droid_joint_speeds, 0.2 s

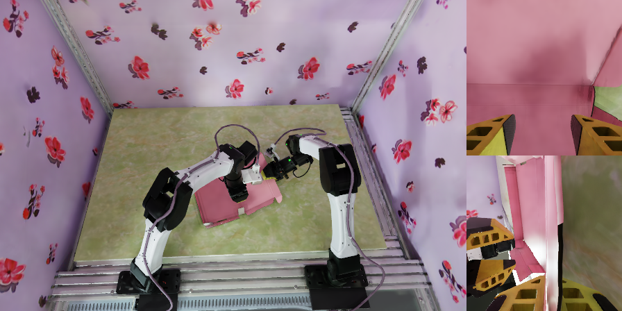R joints 9 134 92 -64 -63 -17, 355 -92 53, -27 86 -43, 13 -41 -90, 2. L joints -43 119 95 -61 6 29, 292 8 65, -2 -13 -99, -95 -31 6, 45. Camera -150 43 986, 55 -2 -84, -3 -100 1

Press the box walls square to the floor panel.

[0.00, 0.00, 0.00, 0.00, 0.00, 0.00, 1.00, 0.20, 0.17, 0.28, -0.01, -0.03, 0.20, 0.51]
